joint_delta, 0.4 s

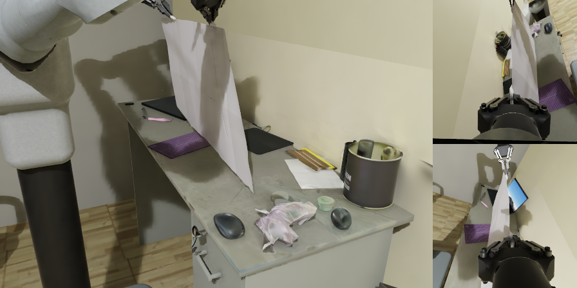R joints 72 24 -78 113 64 -26 -50, 442 -46 449, 30 74 -60, 89 0 45, 9. L joints 60 10 -59 -105 -36 13 74, 440 311 446, 49 -49 -72, -83 -1 -55, 9. Camera 57 -1000 516, 36 86 -37, 92 -39 -1

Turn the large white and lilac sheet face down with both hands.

R568393539645511454495491 L807256007303602588637491
